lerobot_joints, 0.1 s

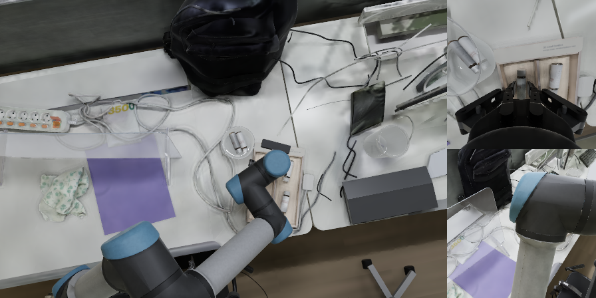R joints -247 -47 89 -131 -90 -41, 571 391 35, -1 0 -100, 90 -43 0, 28. Camera 410 351 1370, 2 10 -99, 98 -19 0
{"j1.pos": -246.8, "j2.pos": -47.4, "j3.pos": 89.1, "j4.pos": -131.4, "j5.pos": -89.9, "j6.pos": -41.2, "grip.pos": 33}

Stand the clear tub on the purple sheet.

{"j1.pos": -246.8, "j2.pos": -47.9, "j3.pos": 89.0, "j4.pos": -130.8, "j5.pos": -89.9, "j6.pos": -41.2, "grip.pos": 33}
